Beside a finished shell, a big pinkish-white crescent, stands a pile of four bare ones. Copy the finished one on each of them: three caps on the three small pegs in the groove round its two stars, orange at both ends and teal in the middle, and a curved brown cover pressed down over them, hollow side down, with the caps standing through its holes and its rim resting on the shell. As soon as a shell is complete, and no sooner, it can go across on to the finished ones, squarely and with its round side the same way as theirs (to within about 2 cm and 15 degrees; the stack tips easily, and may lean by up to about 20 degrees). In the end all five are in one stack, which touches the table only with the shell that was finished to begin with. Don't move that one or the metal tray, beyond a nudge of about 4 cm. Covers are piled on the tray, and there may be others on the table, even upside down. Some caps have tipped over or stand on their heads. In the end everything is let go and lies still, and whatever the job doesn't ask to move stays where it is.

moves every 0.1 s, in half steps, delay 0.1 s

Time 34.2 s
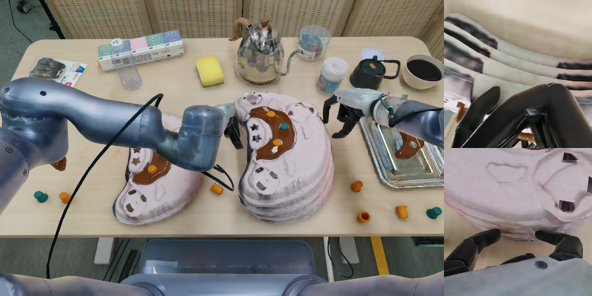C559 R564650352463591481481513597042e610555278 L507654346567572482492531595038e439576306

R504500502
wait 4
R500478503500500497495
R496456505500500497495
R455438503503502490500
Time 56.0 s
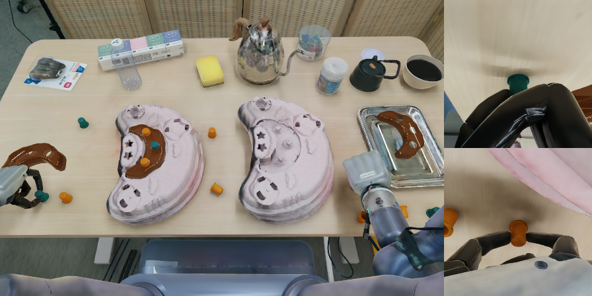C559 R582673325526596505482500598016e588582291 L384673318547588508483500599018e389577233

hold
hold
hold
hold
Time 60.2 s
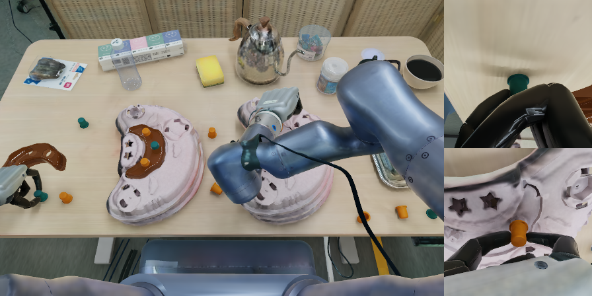C559 R532650354522597506514491599016e547576305 L384673319546588508483500599018e390577232

R500500500500500500514 L538438507500506500490
R500500500500500500505 L577428510498514501490
R502480499 L611438516504518495490
R502480499 L572468507500504493490
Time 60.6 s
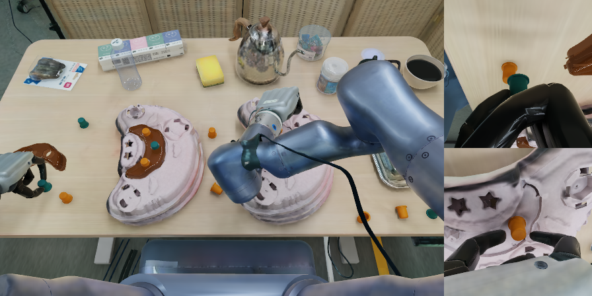C559 R532649354522597506515491599029e547575305 L395660321544590505492498600018e392576223

R501470502 L576476509496506498490e428416578
R536458488500494510500e558454522 L605468517495512504490e409402616
R575444480500492517500e611434523 L635472512491512502490e429428629
R613458472497492517500 L633490499488514504490e462470620
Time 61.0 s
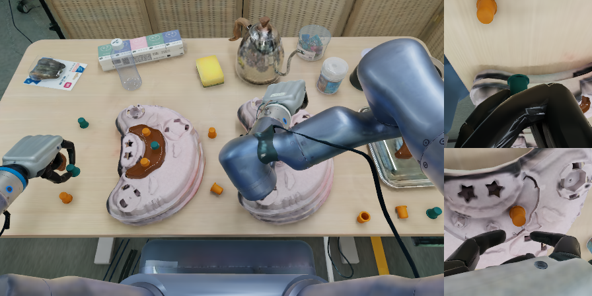C559 R536642353516599507512491599030e555569307 L414652326545589503503495600018e389572230

R613474472498490521500 L633486509494516499490
R618486465495490521500 L624480520500518500490
R618488465495490521500 L634480521500520497490
R620490464494492519500 L631480520500520500490
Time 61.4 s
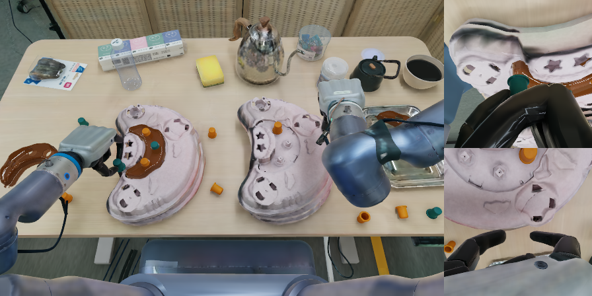C559 R558637348499600506506494600030e585555302 L441649328543590495516498599018e386573252

R622490463494492519500 L636480519500520500490e546538617
R622488463494490519500 L636480519502520499490e560534619
R626490462493490518500 L633480519501522502490
R630490461492492516500 L633478519501522502490
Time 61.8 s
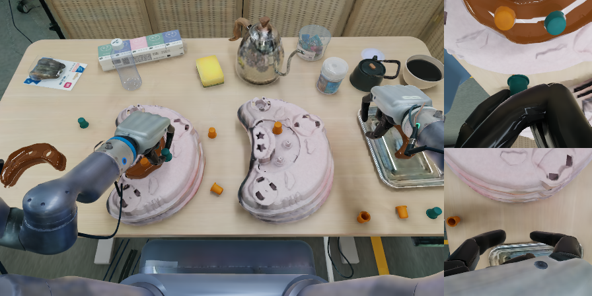C559 R579634342480598503500497600030e607538282 L469645332541590489530498595018e396580274

R632492460493492515500 L633478522503520500490
R630492461492490513500 L633480522503520500490
R629494463493490510500 L634478521501522502490e599488581
R587498476496492501500 L580486511500514500490e559484551
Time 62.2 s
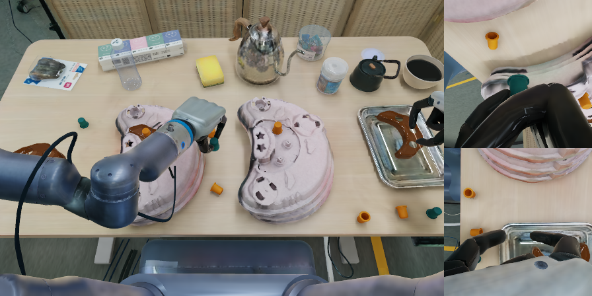C559 R602631335462593498495501600030e613529265 L496641337538591485544497590018e414584292

R566500479497494500500 L580490511502514499490
R559494482497494512500 L606494519501516502490
R561498482496494505500 L641492516502524499490
R538502487498494501500 L638502515502522499490
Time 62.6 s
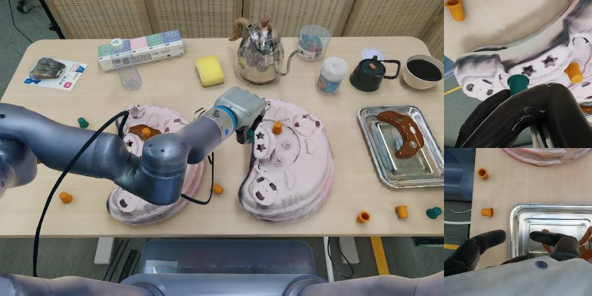C559 R618630331458590494492503600030e614531263 L516639341536592481554496584018e430581301

R509502496 L610520511501518502490e590480521
R502504499 L588532505501514502490e575484512
R497502500 L544536502501508502490
L516532495
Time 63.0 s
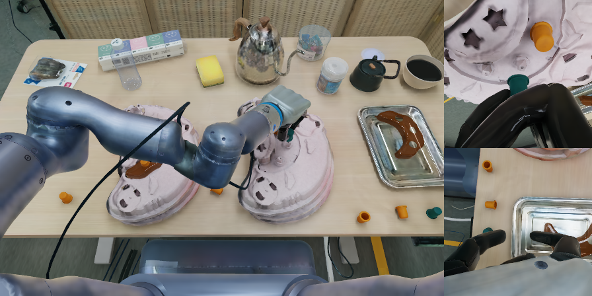C559 R621630330457590493490503599030e615534264 L536644343533592478562496578018e446579305

L503516500
R497502500 L501504502e502494503
Le502490506
L500498503
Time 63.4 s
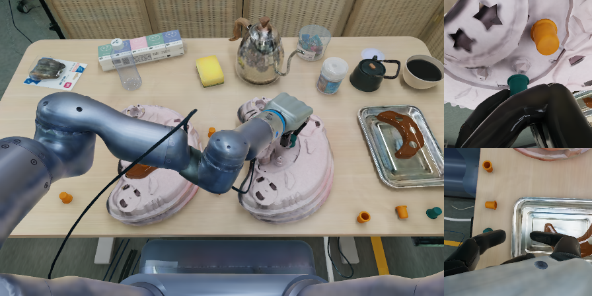C559 R621630330457590493490503599030e615534264 L537647342533592477563496578018e448580304

L498498504
L501496504
L500496503
hold
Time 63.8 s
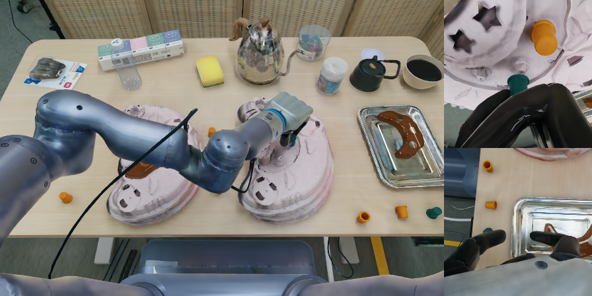C559 R621630330457590493490503599030e615534264 L537647343533592478563496578018e448580304

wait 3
L501502502
L502502503
L501504504
L500506500e506486505
L500508500e508484507
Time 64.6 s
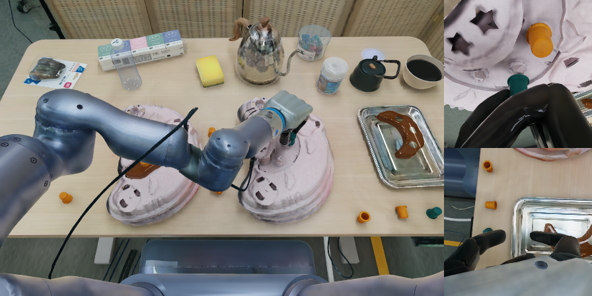C559 R621630330457590493490503599030e615534264 L537647344533592478563496578018e448579305

L498506504
L498506501
L500506500
L500504500
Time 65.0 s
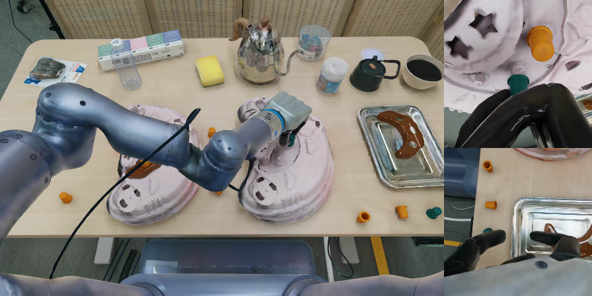C559 R621630330457590493490503599030e615534264 L537648344533592478563496577018e449577305

Le504494502
Le504492502
hold
hold
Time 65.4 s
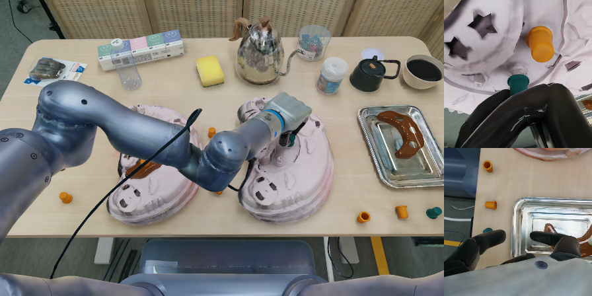C559 R621630330457590493490503599030e615534264 L537648344533592478563495577018e450577306

hold
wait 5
L500500500500500500523
L500500500500500500523
L500500500500500500514
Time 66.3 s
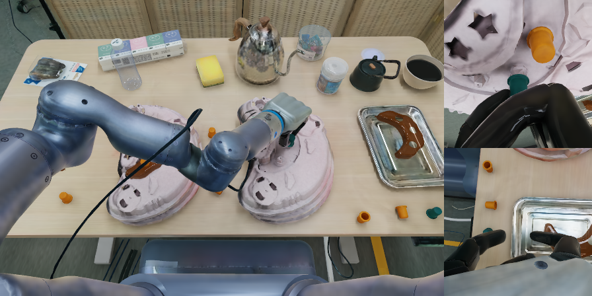C559 R621630330457590493490503599030e615534264 L537649344533592478563496577023e450577306

L500500500500500500505
hold
hold
hold
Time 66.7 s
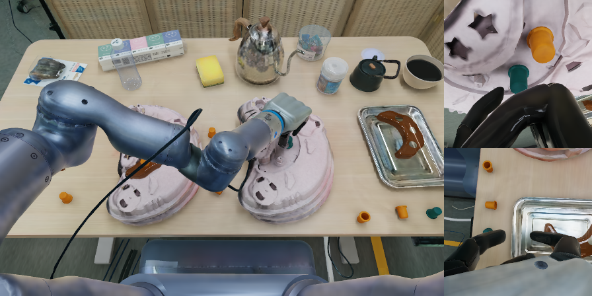C559 R621630330457590493490503599030e615534264 L537649344533592478563496577031e449576306

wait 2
L492480503
L488458507500498500500
L441472531496488498500
L398498547495480496500
L372532562494472499500
